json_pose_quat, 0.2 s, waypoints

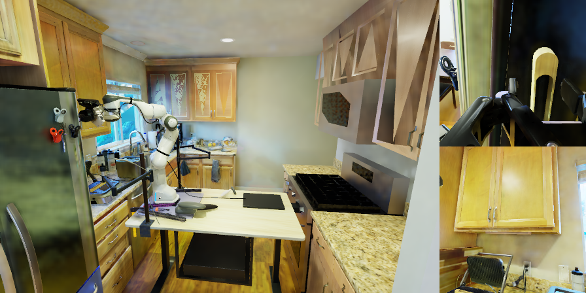R 291 484 680, 1 99 -11, 100 0 7, 49. Camera -694 1546 772, 12 -97 -20, -99 -12 0
{"arm": {"position": [0.291, 0.484, 0.680], "rotation": [0.454, -0.510, -0.543, -0.489], "gripper": 0.049}}

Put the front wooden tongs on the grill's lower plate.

{"arm": {"position": [0.298, 0.502, 0.686], "rotation": [0.456, -0.497, -0.543, -0.501], "gripper": 0.040}}
